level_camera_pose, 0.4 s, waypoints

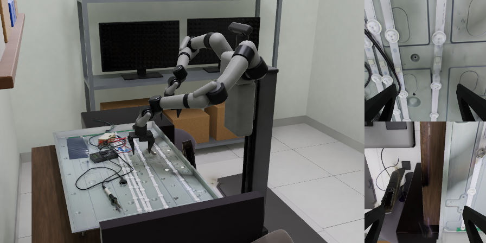R -68 697 1986, 1 100 2, -95 1 -32, 89. L -190 752 1654, -1 100 -1, 96 2 29, 70. Camera 859, 0 34 94, 100 0 0
R483674747501600502405501468089 L452688663499600499596502529070

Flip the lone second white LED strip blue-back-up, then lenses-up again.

L453690665499600499596501529034
